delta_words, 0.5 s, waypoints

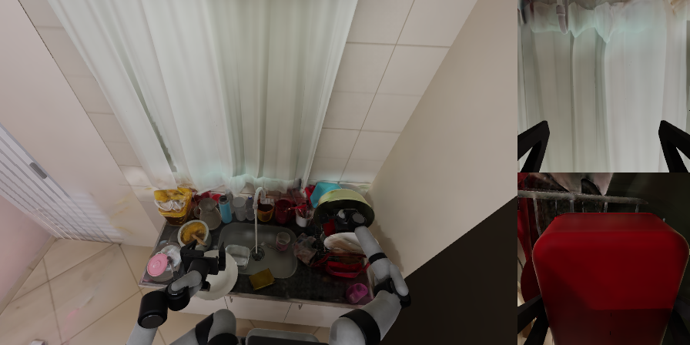R 416 1036 610, 1 99 15, -3 -15 99, 89. L -151 722 351, 9 35 93, -100 1 9, 89. Camera 1277, 1 73 68, 100 -2 0

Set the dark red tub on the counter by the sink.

R left 5 up 20 near 6 tipnear 1 ccw 2 tipright 1 close 5 L close 1
